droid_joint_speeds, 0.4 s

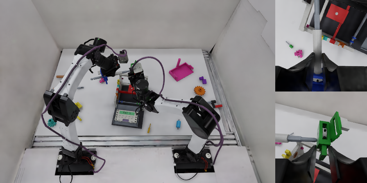R joints 47 99 56 40 33 -5, 405 -4 215, 97 25 -3, 25 -96 12, 22. L joints -21 111 116 -69 24 51, 397 111 224, 24 -53 -81, -96 -26 -12, 16. Camera -170 -14 946, 53 -1 -85, -1 -100 0

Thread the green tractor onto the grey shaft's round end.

[0.00, 0.00, -0.01, 0.02, -0.02, -0.03, 1.00, 0.00, 0.00, 0.00, 0.00, 0.00, 0.00, 1.00]
